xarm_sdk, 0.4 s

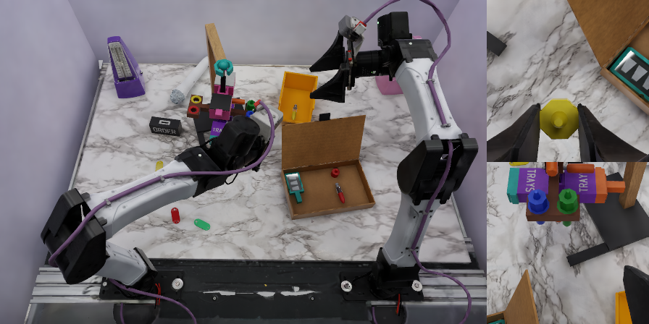R 423 -120 301, 8 98 -21, 99 -9 -5, 84. L 293 9 195, 70 -51 -50, -61 -79 -4, 21. Camera -175 60 936, 50 -1 -87, 0 -100 1
right.set_servo_cartesian([423.5, -120.4, 300.6, -165.9, -77.7, 70.8])
right.set_gripper_position(845)
left.set_servo_cartesian([293.4, 8.5, 194.9, -175.5, -60.1, -41.6])
left.set_gripper_position(217)

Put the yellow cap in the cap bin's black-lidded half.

right.set_servo_cartesian([423.5, -120.4, 300.7, -166.0, -77.6, 70.9])
right.set_gripper_position(846)
left.set_servo_cartesian([307.9, 74.8, 224.5, -177.4, -63.5, -19.1])
left.set_gripper_position(98)
